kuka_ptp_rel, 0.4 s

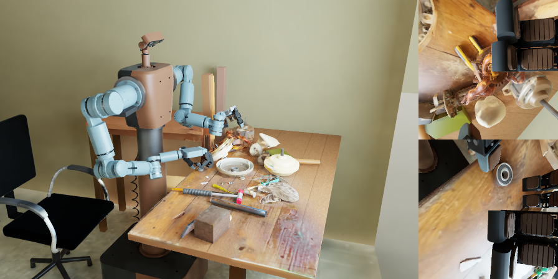R joints 104 -91 5 67 -102 -42 -68, 272 34 25, 12 4 -99, -94 -32 -12, 55, tips -73 -70 111, -85 -134 118, -63 -148 116, -14 -81 61, 5 -92 53. L joints -99 -121 -88 75 -74 110 -125, 354 415 145, 56 0 -83, -50 80 -34, 147, tips -81 47 121, -118 210 87, -92 222 82, -12 82 61, 8 92 53. Camera 945 -1677 848, -32 88 -34, 94 34 0

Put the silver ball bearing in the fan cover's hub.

R: PTP_REL {A1 0.78, A2 -0.23, A3 -1.76, A4 -3.71, A5 -1.78, A6 -2.02, A7 4.48}
R: GRIP(54.0)
R: SET_thumb({thumb_x 2.2, thumb_y -2.1, thumb_z -2.2})
